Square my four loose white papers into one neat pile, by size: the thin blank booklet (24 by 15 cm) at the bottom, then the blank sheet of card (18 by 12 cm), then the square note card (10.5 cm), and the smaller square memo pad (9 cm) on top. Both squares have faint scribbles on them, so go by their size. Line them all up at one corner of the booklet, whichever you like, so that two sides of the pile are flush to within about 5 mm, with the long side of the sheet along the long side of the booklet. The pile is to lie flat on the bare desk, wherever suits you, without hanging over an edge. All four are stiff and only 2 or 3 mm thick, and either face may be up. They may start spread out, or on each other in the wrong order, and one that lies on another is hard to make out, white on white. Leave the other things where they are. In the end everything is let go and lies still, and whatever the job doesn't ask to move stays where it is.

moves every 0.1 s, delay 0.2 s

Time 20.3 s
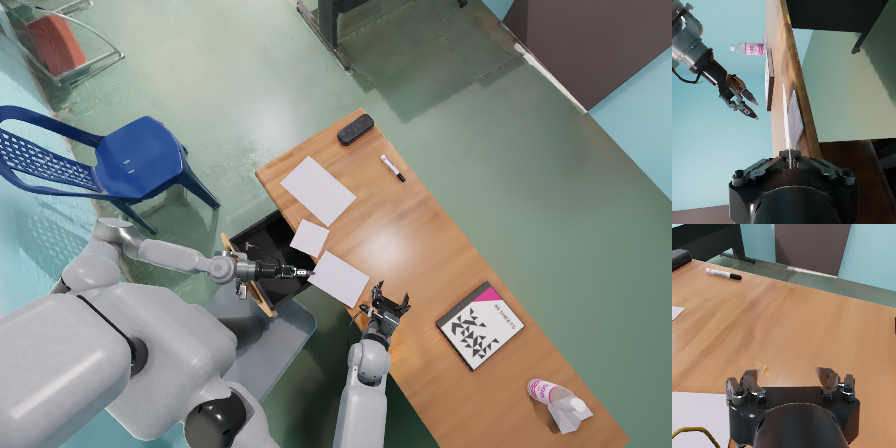C576 R549769269537567565587500451078e503692135 L485776279598518497482598500001e322752305

L487477541504503501500
L483488556505504502500
L482489558505504501500
L481493562506502502500
L481495561505503502500
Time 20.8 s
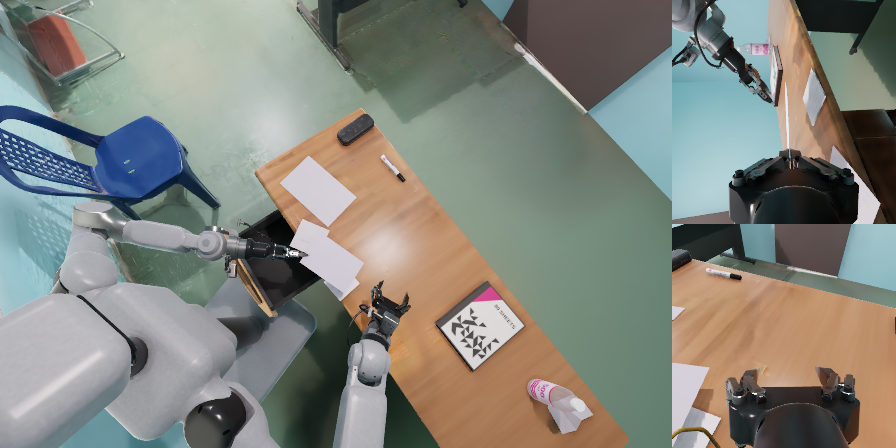C576 R549769269537567565587500451078e503692135 L478765298597520491480598505001e316740313

L481496561504503502500
L481498564504502502500
L481498562505503502500
L481500562506503502500
L481500563506503502500
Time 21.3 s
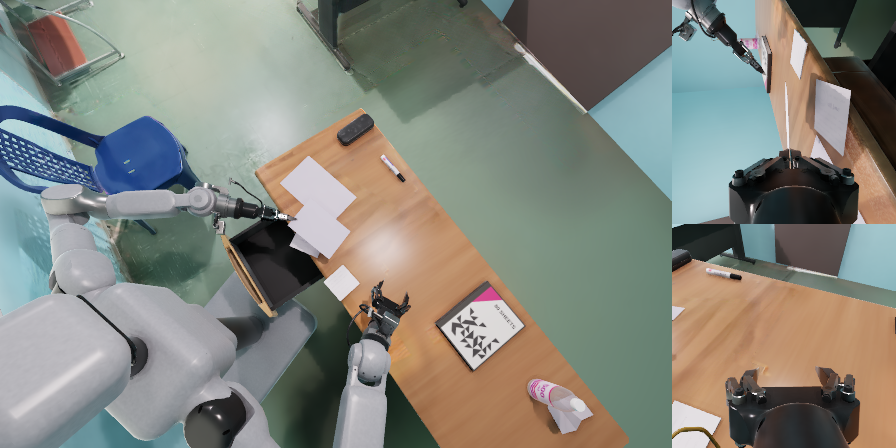C576 R549769269537567565587500451078e503692135 L468764326596525485477596514001e310726320

L481501563505503503500
L482500562505503503500
L483500559505503502500
L488500545503502501500e511491513
L492500533e508488512
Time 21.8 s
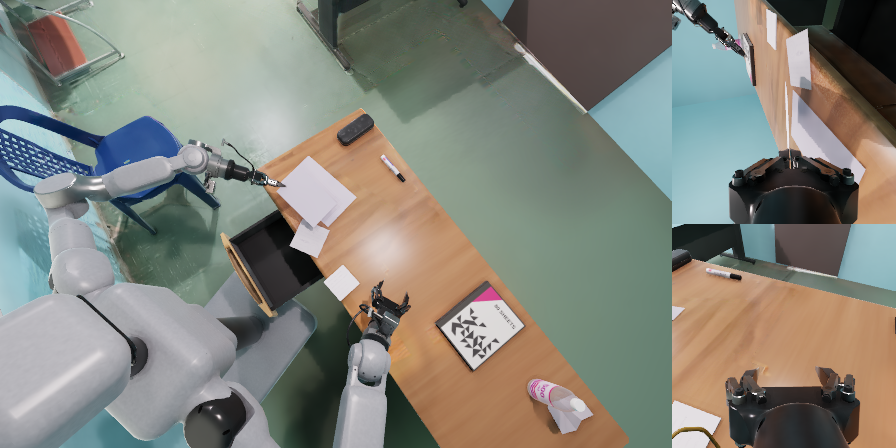C576 R549769269537567565587500451078e503692135 L459765355593531479474593524001e312721324

L495502514
L498502504
hold
hold
hold
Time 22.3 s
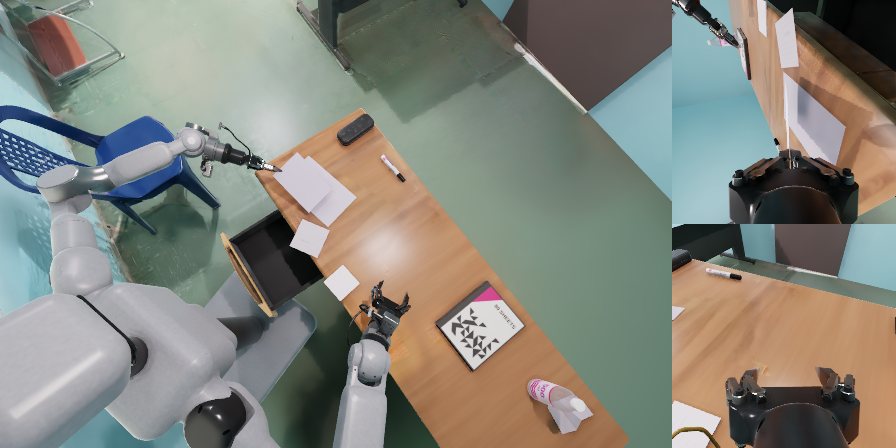C576 R549769269537567565587500451077e503692135 L457765364593532480474593525001e316719328

L508504499501501500500
L516507499
L513508498
L505509500e505493506
L501505502500499501515e502491505
L499503501500500501515
L500500501500500500512
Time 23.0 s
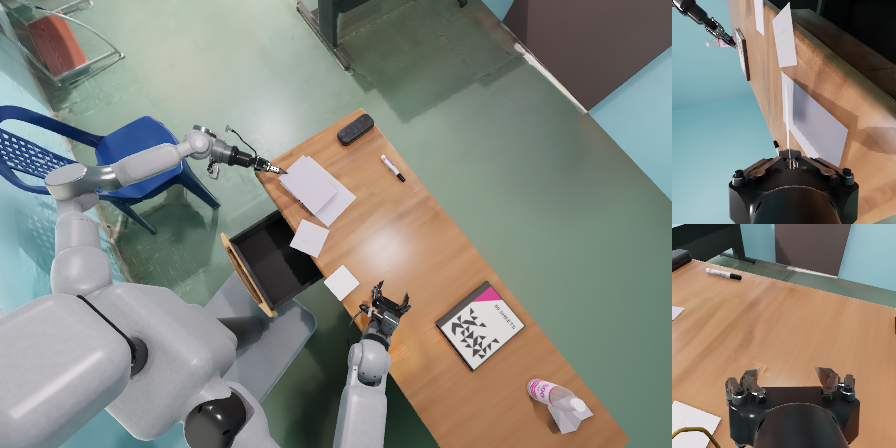C576 R549769269537567565587500451077e503692135 L461769363592532480473593526003e319719330

hold
hold
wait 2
L498506502
L496513504
L495518504
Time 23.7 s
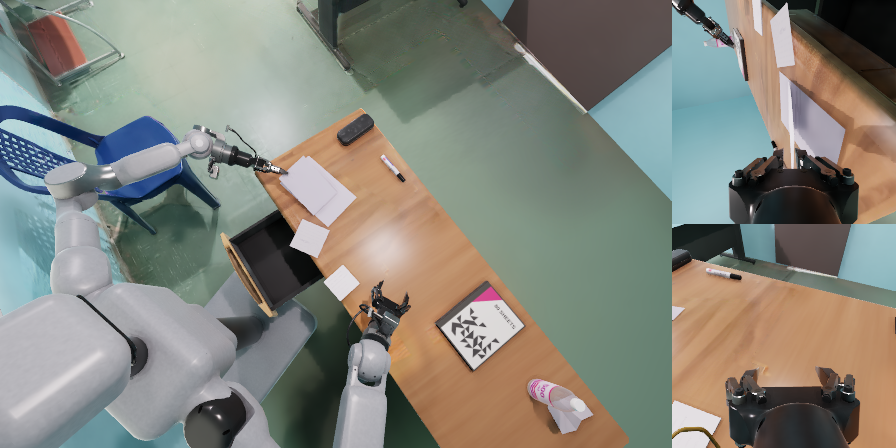C576 R549769269537567565587500451077e503692135 L461769364592532480473593526015e319719330

L496519503e504495505
L496518502e505493506
L496517503
L497515503
L498513502
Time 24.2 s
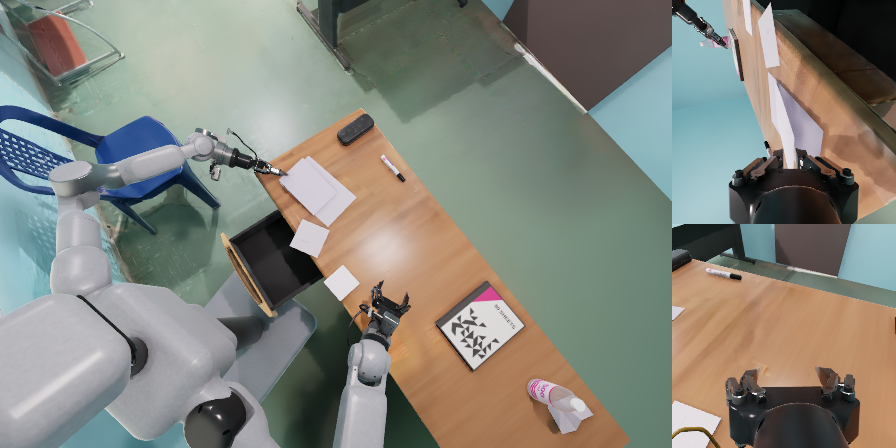C576 R549769269537567565587500451077e503692135 L459777365592532479473593526015e321718331

L495509503e502494504
L493504506e501489505
L492501508
L491501508
L491495507
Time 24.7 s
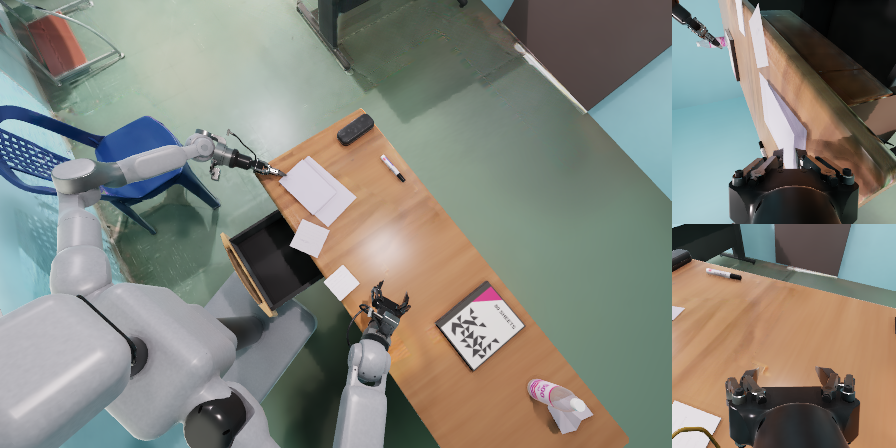C576 R549769269537567565587500451077e503692135 L457780368592532479474593526015e322717333

L492489507
L493486507e496484504
L494486506e497482504
L496493503
L499498500
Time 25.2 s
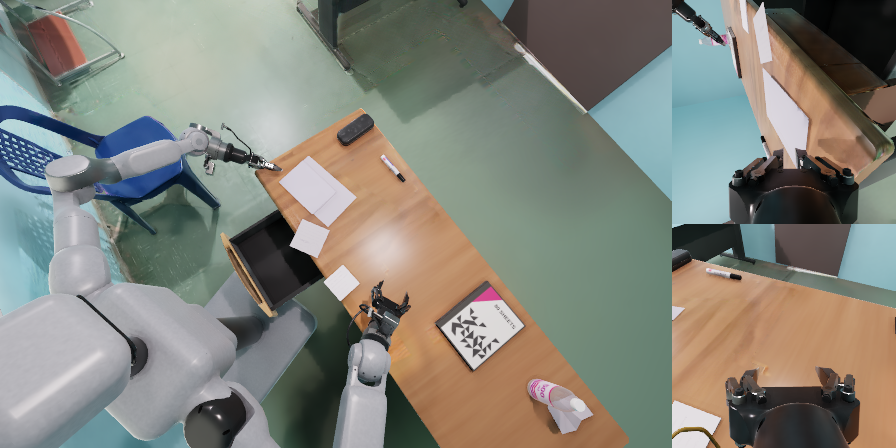C576 R549769269537567565587500451077e503692135 L453776371592532480473593526015e321713333

L500500497
L500500498
hold
hold
hold
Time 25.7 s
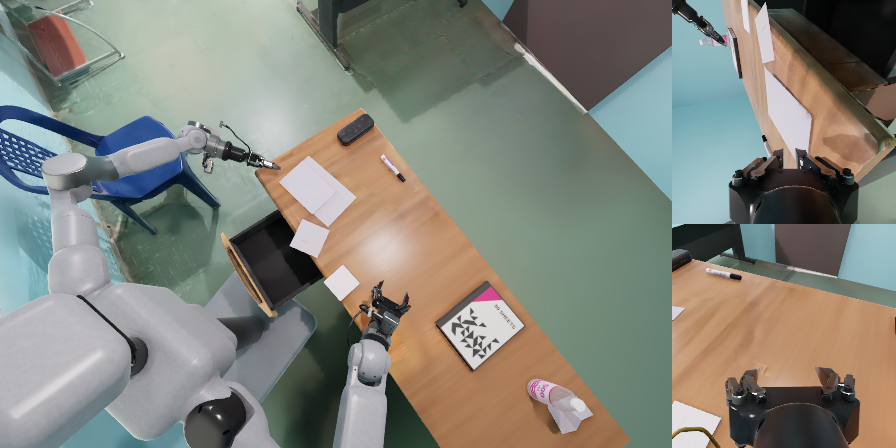C576 R549769269537567565587500451077e503692135 L453775371592532479473593526015e321711334

L498510497496499508493
L496521494492498515493
L498519493492499514487
L499517493493499513491
L501512496496500507500e509491507
L502508497e508492506
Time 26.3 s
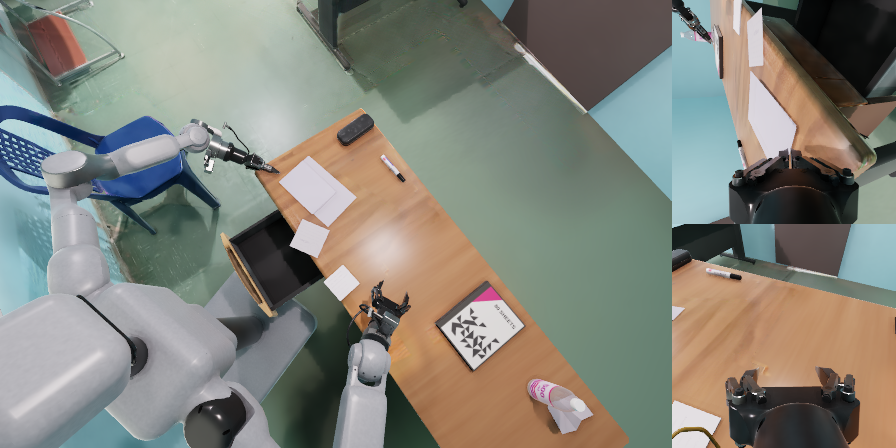C576 R549769269537567565587500451077e503692135 L451784369584549478453587514000e322709335

L500507500
L500503501
hold
hold
hold
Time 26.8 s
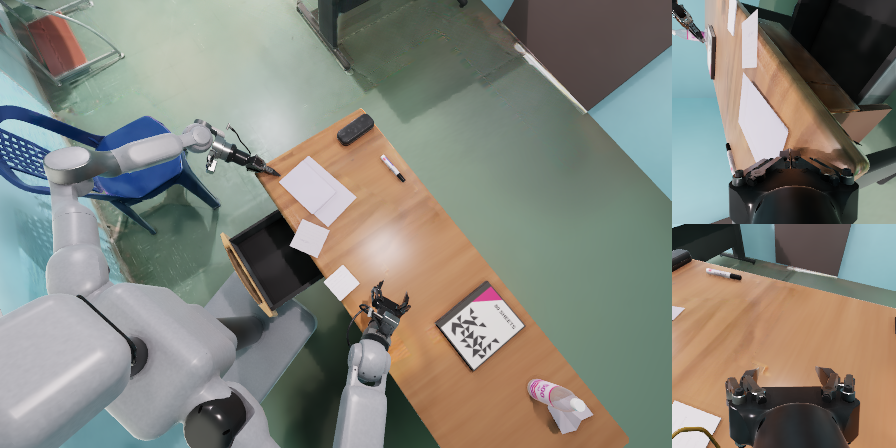C576 R549769269537567565587500451077e503692135 L452786368584550476452587514000e324707337

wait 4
L501501498
L502503496
L503502493
L503502491
L503501491e501491503
L502502492e502490503
L498498499
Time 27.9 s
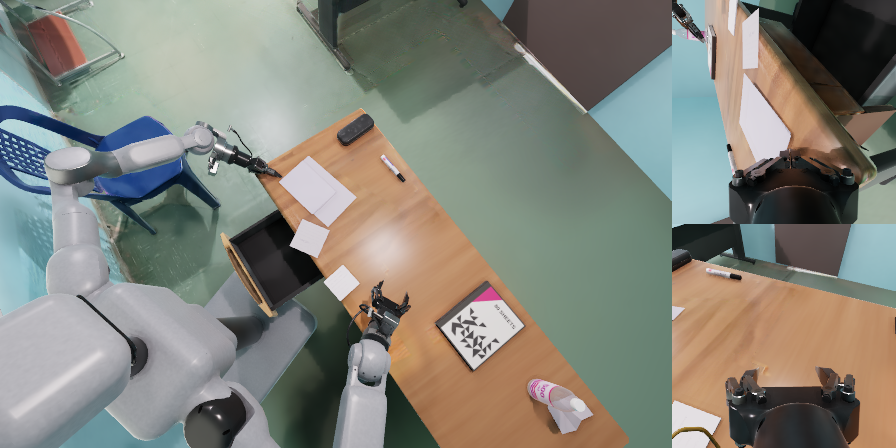C576 R549769269537567565587500451077e503692135 L453786366584549477453587513000e324707337

L495494505
L490488504
L487483501
L486482497e486483496
L488481495e487482496
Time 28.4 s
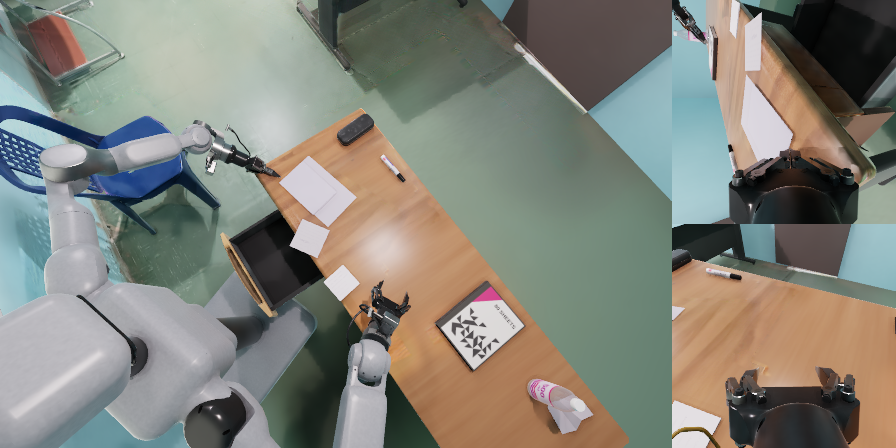C576 R549769269537567565587500451077e503692135 L450783367584550477452587513000e322703337

L492490496
L497497498
L499501498
hold
hold
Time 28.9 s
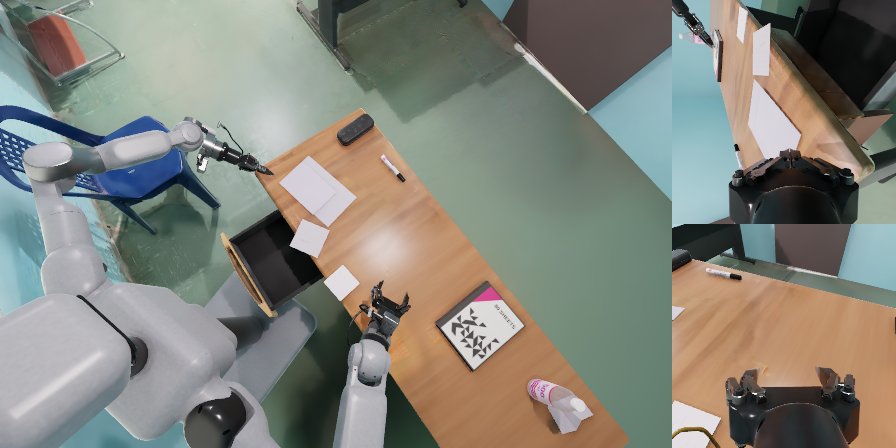C576 R549769269537567565587500451077e503692135 L447778366584550476452587514000e317698335

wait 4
L503498485500497498514
L506496471500495495507
L508496450498495493510
L510494441498493491506
L511494435498493491513
L511494433497493491510
L511493434497493490514
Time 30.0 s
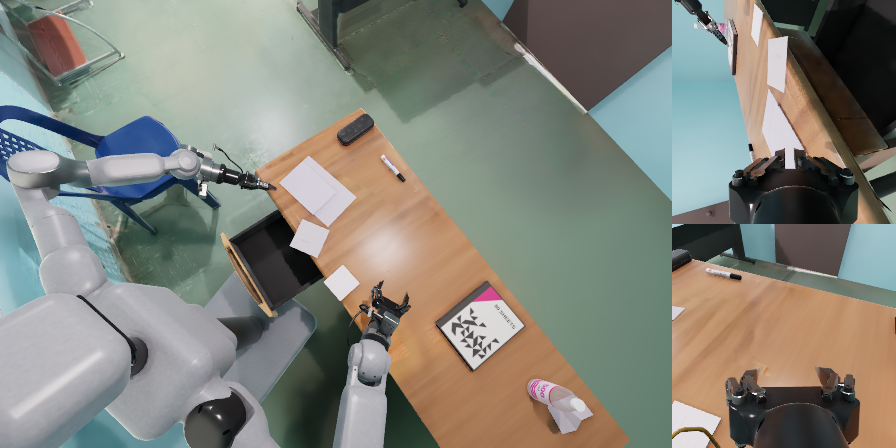C576 R549769269537567565587500451077e503692135 L451775346592538489462592508014e310699330

L510493434497493490510
L509501441498493491511
L509509446498495492507
L505524462497496495500
L503533475498497497500
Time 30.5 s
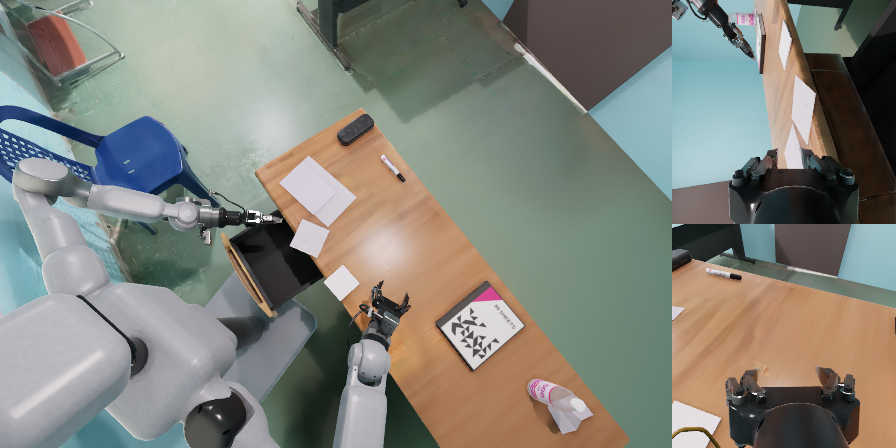C576 R549769269537567565587500451077e503692135 L456774318598522503478598502032e310705328

L504534487499497498500e514532499
L505530490499498498500e513530497
L511516497
L516506501
L519499504
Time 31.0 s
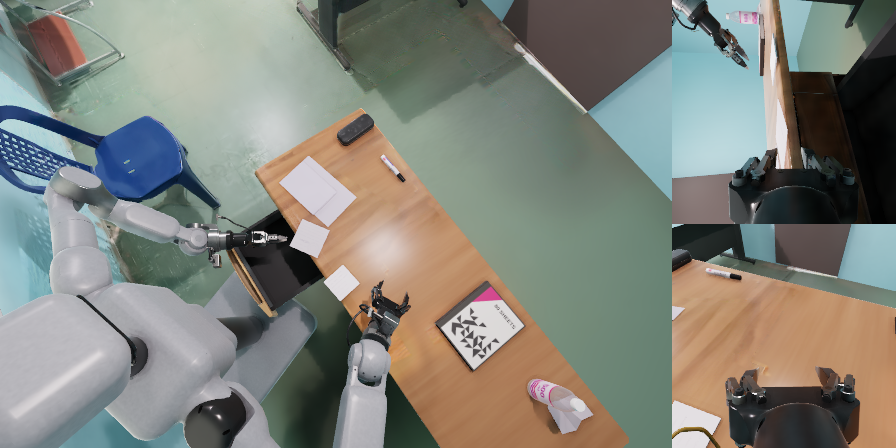C576 R549769269537567565587500451077e503692135 L459787309598518506482598499033e317718329

L519499504
L512499503
L505499503
L501500503
L501499502
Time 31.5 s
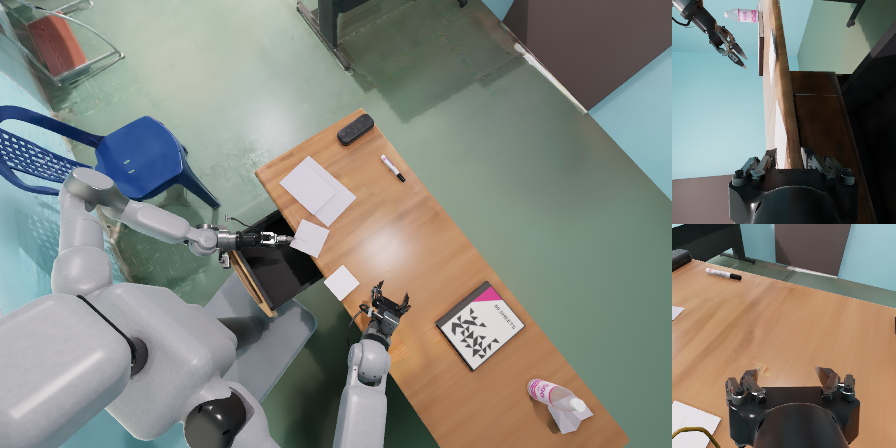C576 R549769269537567565587500451077e503692135 L466788310598517506483598499033e322722330

L501499502
L501499502
L501499502
hold
hold
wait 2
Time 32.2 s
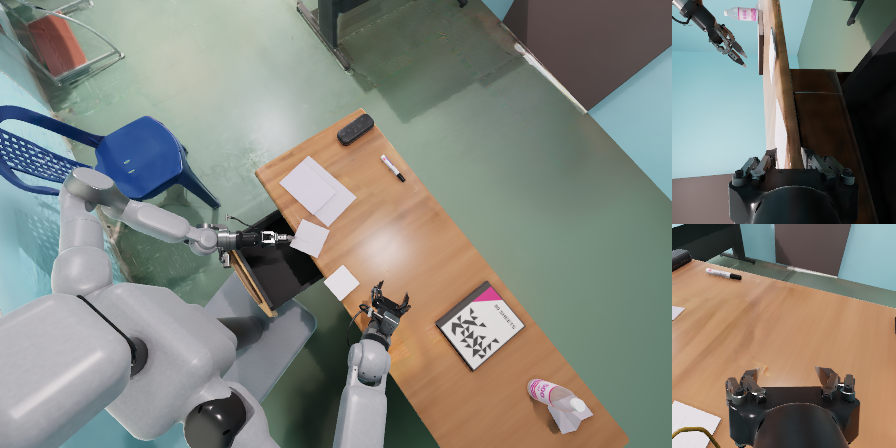C576 R549769269537567565587500451077e503692135 L466787310598517506483599499033e322722330

L502498501500500500490
L503495502500500500490
L504493502500500500483
L504492501500500499488
L502495500500500499479
L500498499500500500484
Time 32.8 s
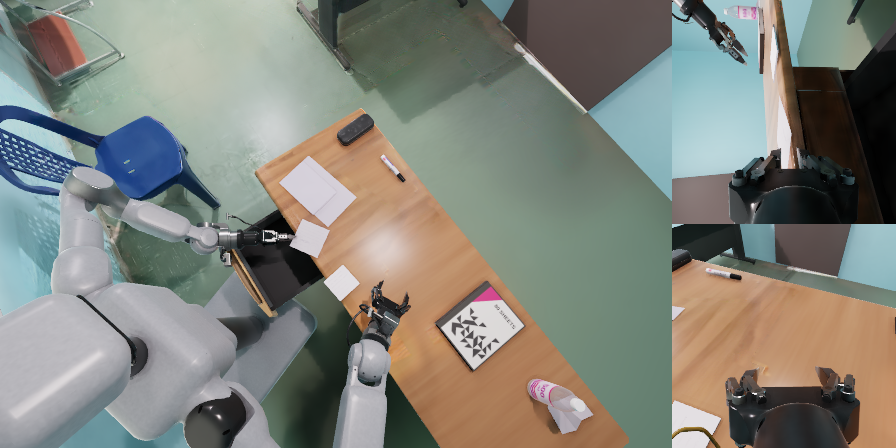C576 R549769269537567565587500451077e503692135 L467786311598517507483599499016e322722331

L500498499500500500493
hold
hold
hold
L499488500
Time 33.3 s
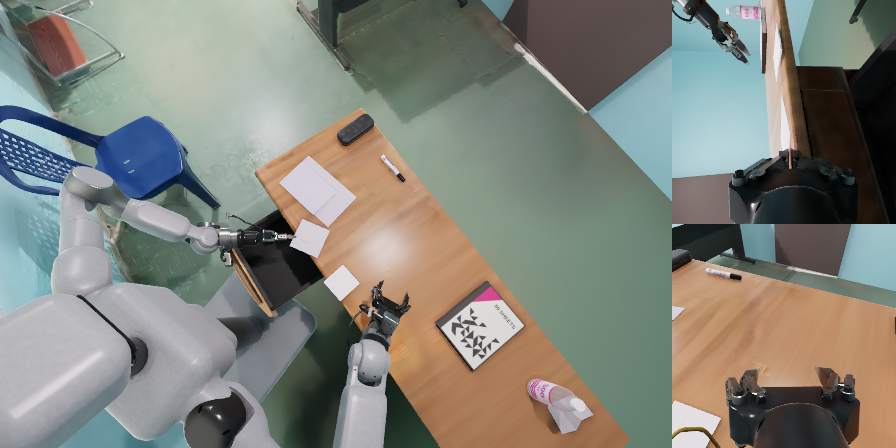C576 R549769269537567565587500451077e503692135 L467784311598517507483599499002e321719331

L499476500
L499465506501501500499
L498461511501503500499
L494471532503506501500
L490484548506509502500
L486494564508508503500
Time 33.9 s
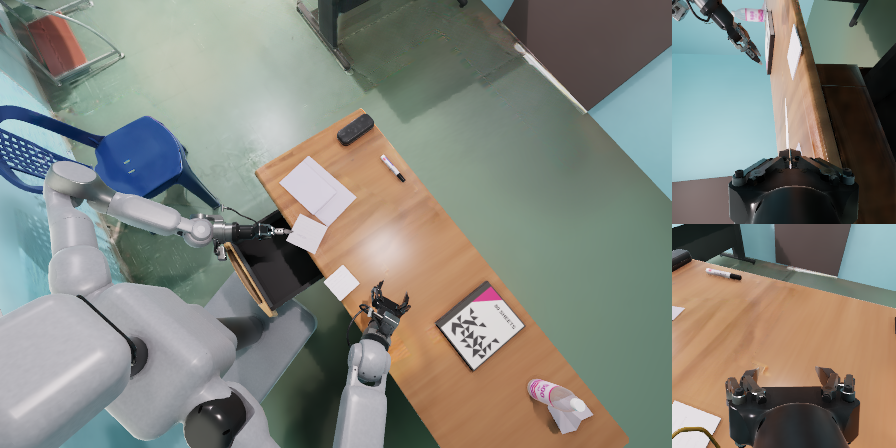C576 R549769269537567565587500451077e503692135 L466771315598519500481598501001e316711331

L486497565507507504500
L486499565507507504500
L486500564507509504500
L486502563507509504500e510502506
L488503562507508504500e516505509
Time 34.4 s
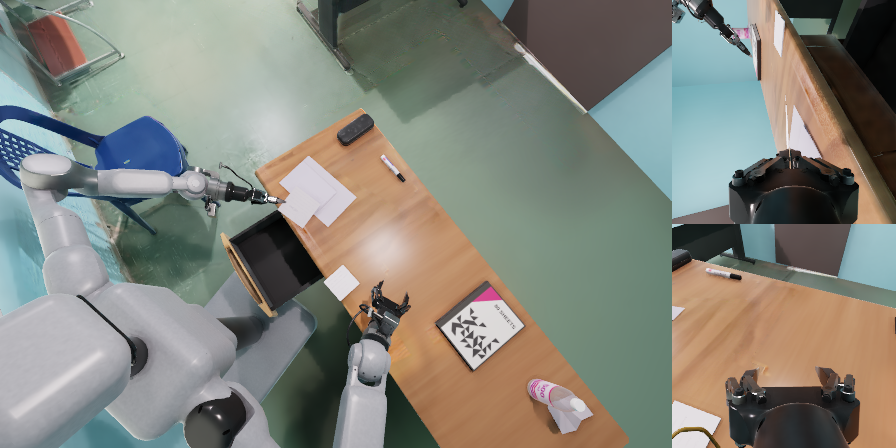C576 R549769269537567565587500451077e503692135 L458771347594528484475595517001e314703332

L491502548505506502500
L494501537504504501500
L497501518
L500499507
hold
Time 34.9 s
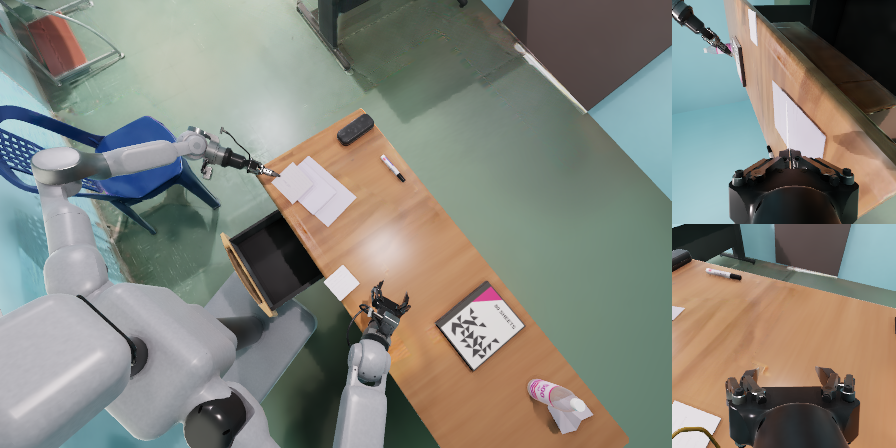C576 R549769269537567565587500451077e503692135 L454773364592533478473593526001e319704335

L501499499
L501499499
L501499499
hold
hold
hold
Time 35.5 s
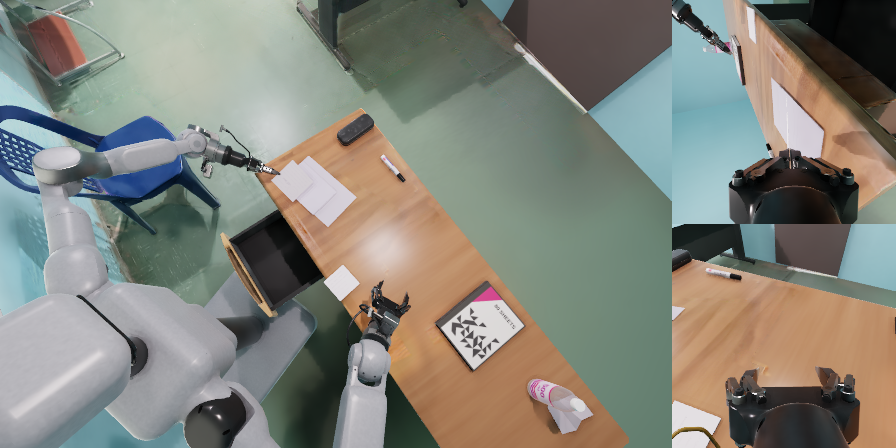C576 R549769269537567565587500451077e503692135 L454772364592533477473593526001e321704336

L507502502
L514505504
L515506504
L513507506
L507507505
L502507502e506495504
L499505501500499501516e503494503
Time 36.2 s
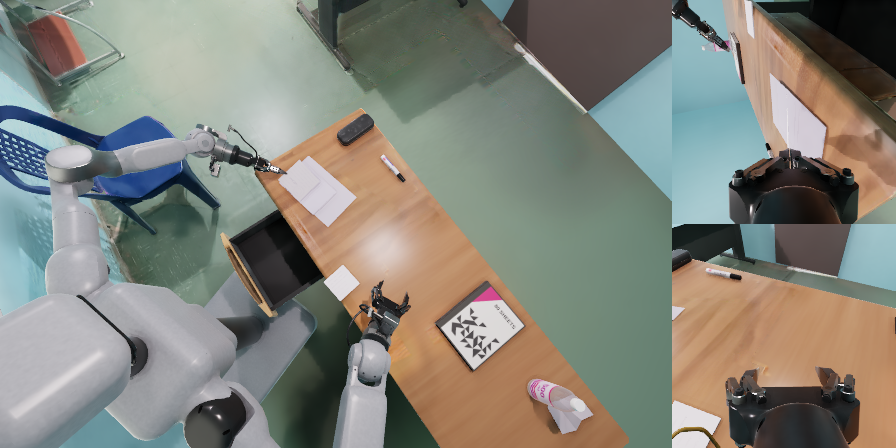C576 R549769269537567565587500451077e503692135 L460775366592532477474593526001e325706338

L499503500500500501516
L500501500500500500512
hold
hold
hold
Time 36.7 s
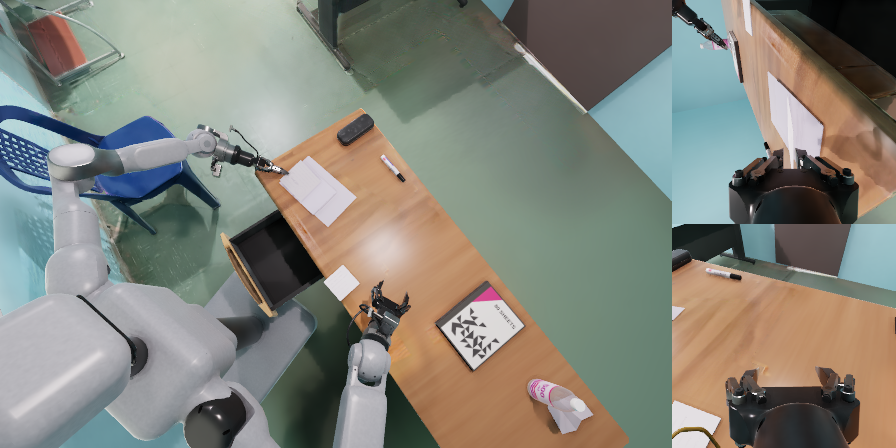C576 R549769269537567565587500451077e503692135 L460776366592532477474593526015e327706338

hold
L497507502
L495513504
R487503504500496500500 L495516504
R474505508500491500500 L496514504
R458508512500486501495 L495507505
R450510515500484501495 L493503507e503493503
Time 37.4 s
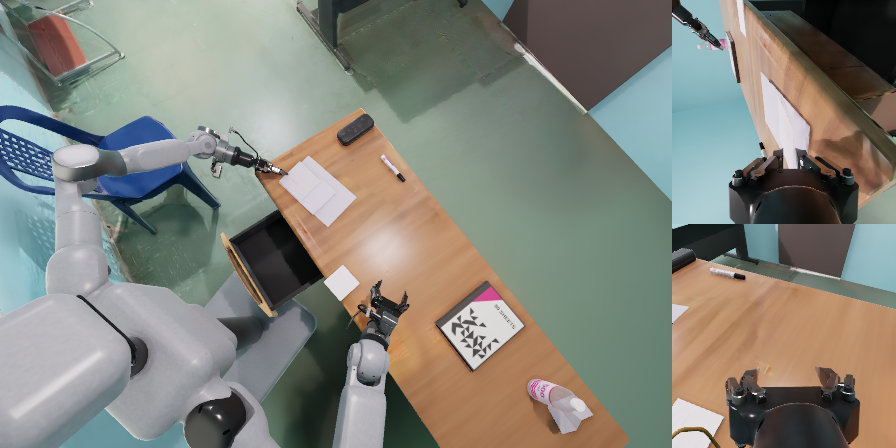C576 R544770270533567567590499456077e504691136 L459781367592533477474593526015e328706339

R446511515500483500495 L492500507e503491503
R444511515500482500500 L492501508
R446512515500482501500 L493494507
R448513515500482501500 L493488507
R462514510499490500500 L493485507
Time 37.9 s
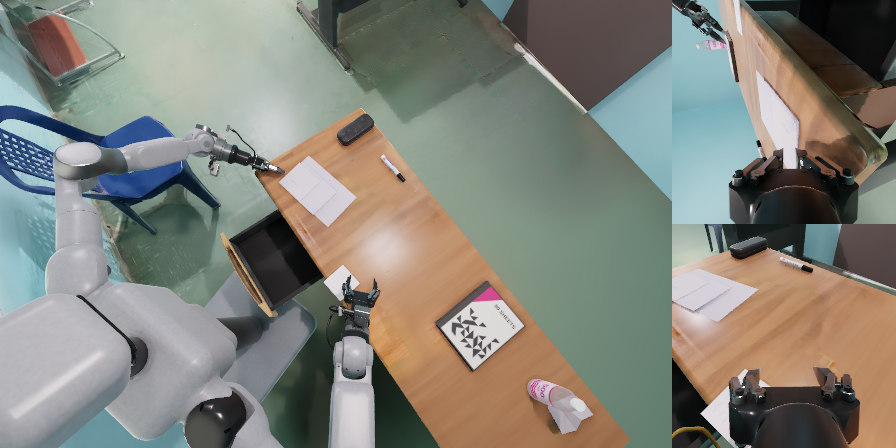C576 R518775279510566574599500486072e508689140 L455781370592533477473593526015e329705339

R474515505 L494485506
R485509502 L497490504e499490502
R493504500 L500495502e502493502
hold
hold
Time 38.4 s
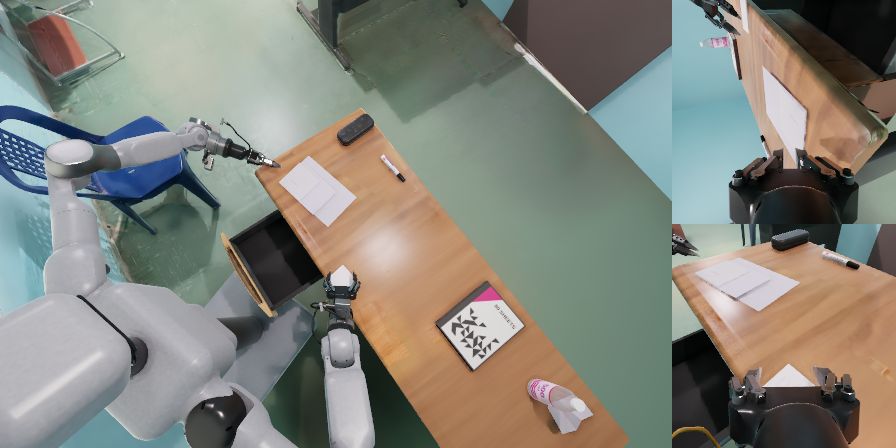C576 R507780282504567574600499495072e514686148 L453776373592533478473593526015e326701339

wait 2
R499507500500500501493 L493495506497493505500
R499513501500500501493 L485490514495486511500
R502513499500501500495 L478484517494484513500
R502509499 L479481516493483513500
R501508499 L482482514494484512500
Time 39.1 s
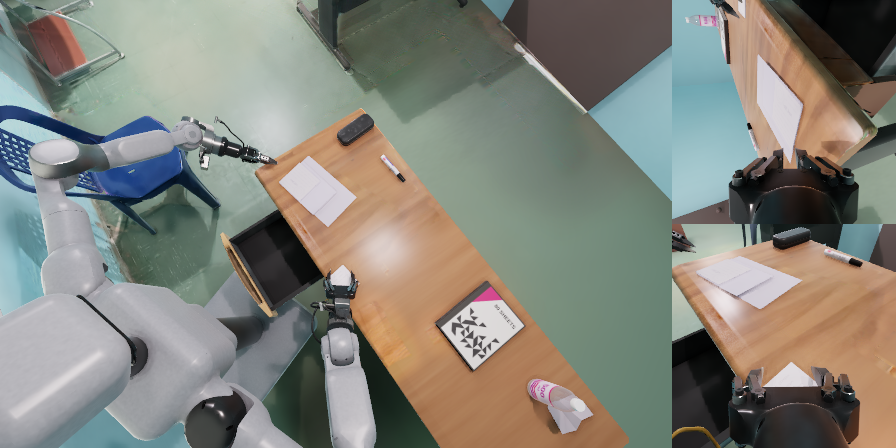C576 R506784283504566575600500495065e516685151 L446774380588547493454588510015e318695336

R501508500 L485483511496487510500
R502505499 L493489504498494505500
R501503498 L500494500
R501503498
R501503498
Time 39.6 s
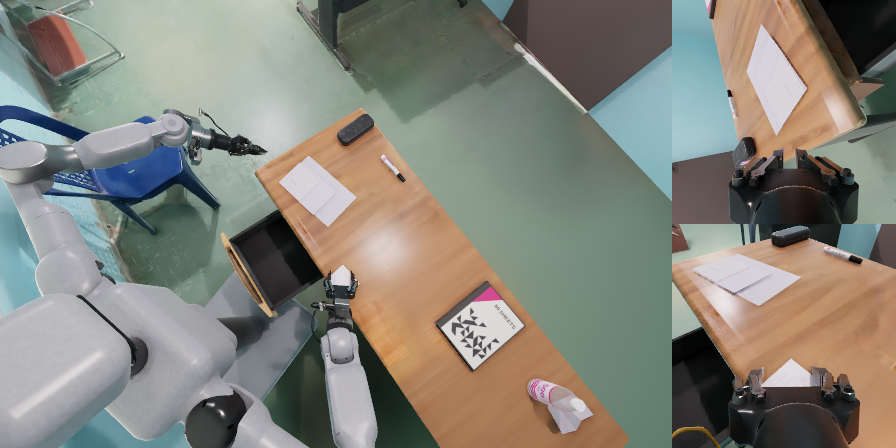C576 R506785283504566575600500495065e516685152 L441769384582557503443582498015e311690332

R501503498
R501503498
R501503498
R501503498
R501503498
R501503498
R501503498
R501503498
R501503498
R502502493
R502502488
R502502485
R501502484
R501502485
R500502487
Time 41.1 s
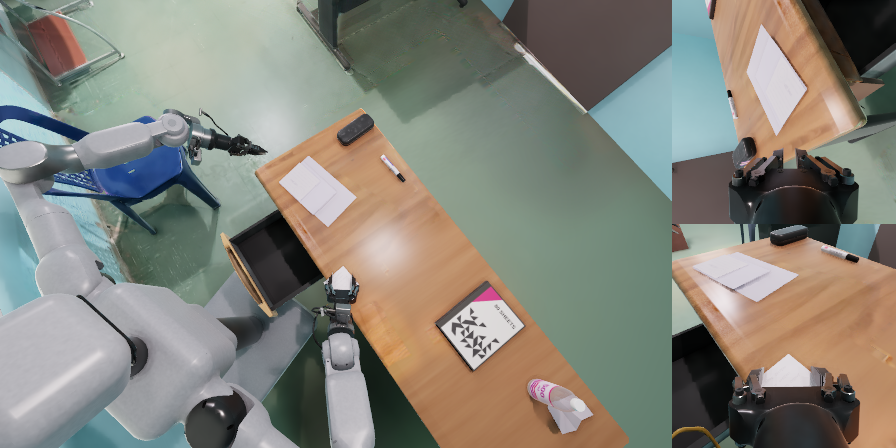C576 R507785278504566575600500495065e513687146 L441769384582557503443582498015e311690332

R499494492
R499487496
R498485499502495488500
R498486499505491477500
R492490495505490476492
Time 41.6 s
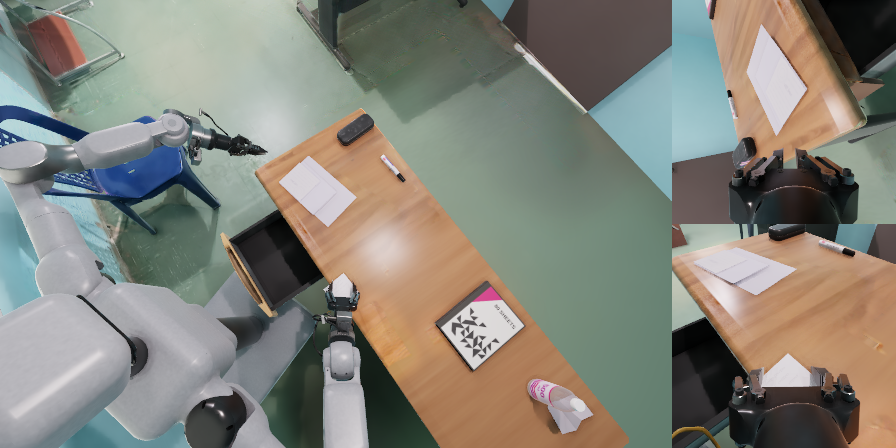C576 R508782274508566575600491497065e506688138 L441769384582557503443582498015e311690332

R492491494505490475492
R492491494505490475491
R492493494504490476495
R492494493504491475493
R492494493504490475495
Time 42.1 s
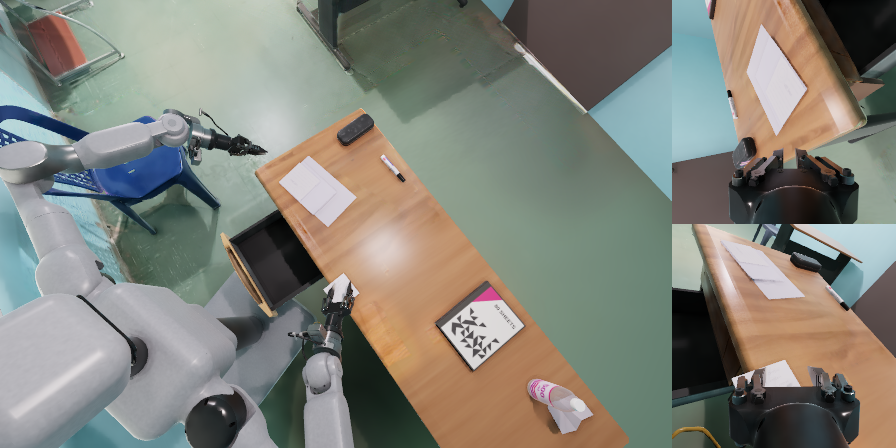C576 R507778271522552583583445512055e502688134 L441769384582557503443582498015e311690332

R488494485503491478491
R489492478503493480493
R485493471504492478489
R483493468504491475492
R486509468502492477492e493502494
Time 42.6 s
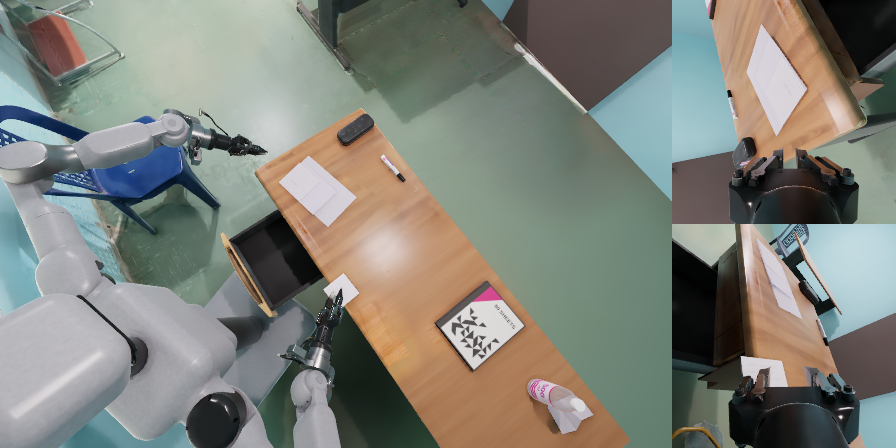C576 R501772263527533591546413517042e500687132 L441769384582557503443582498015e311690332

R489520474503493479495e516511513
R495530483503494482500
R495538489501493484500
R501527502501495489500e472539480
R507516511501499495500e478529487
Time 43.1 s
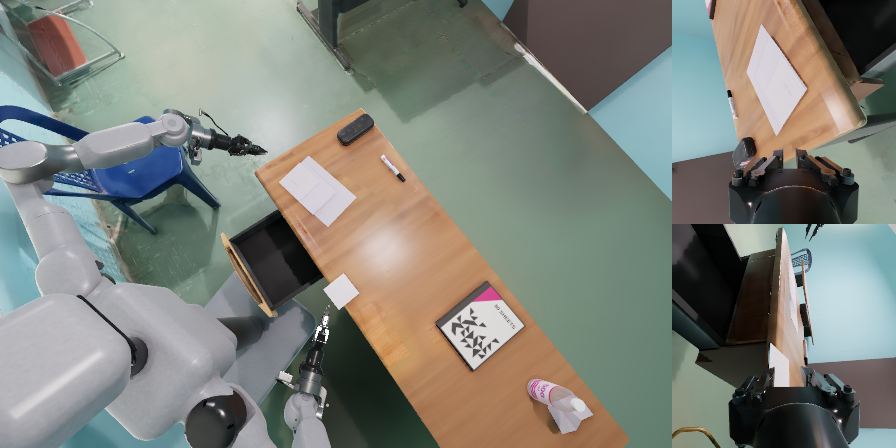C576 R494782251523518596509402517034e500693132 L441769384582557503443582498015e311690332

R508501519502500497500
R506500519
R505497520
R504496520
R502496513
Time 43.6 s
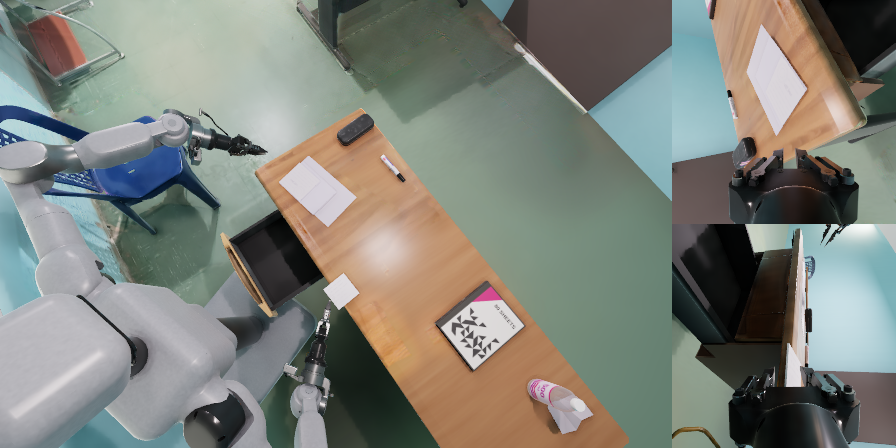C576 R497787258524518596504402517034e492704128 L441769384582557503443582498015e311690332

R501496506
R500498502
R500498502
R500498502
R500498502
R500498501
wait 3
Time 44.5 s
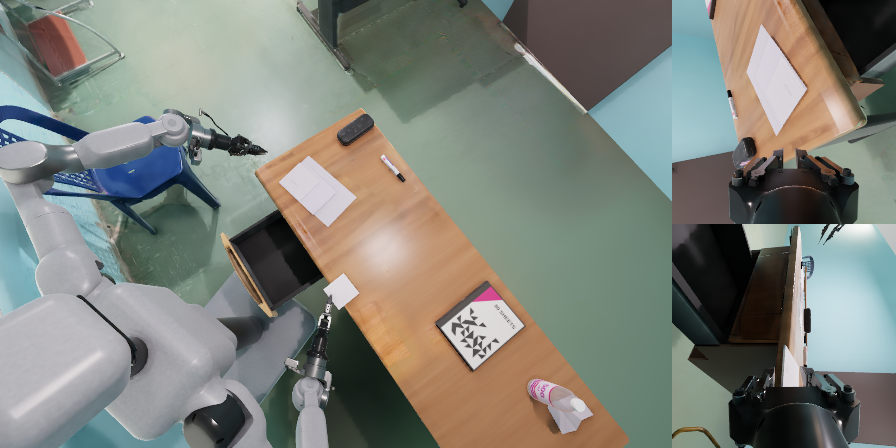C576 R497786261524517596504401516034e492707128 L441769384582557503443582498015e311690332

hold
R500498503500500500489
R501497506500500500489
R502495507500500500483
R503495507500500500488
R502496505500500500479
